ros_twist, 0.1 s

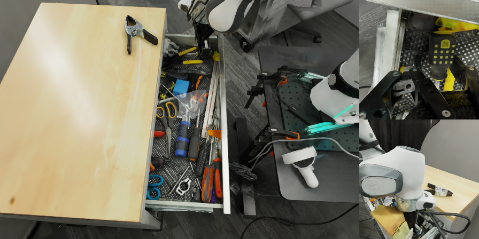R 446 -174 -103, -1 0 -100, -21 98 0, 41. Camera 483 448 559, 3 -45 -89, -100 -8 1

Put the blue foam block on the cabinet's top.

twist: {linear: {x: 0.000, y: 0.000, z: 0.000}, angular: {x: 0.00, y: 0.00, z: 0.00}}
gripper: {position: 0.041}
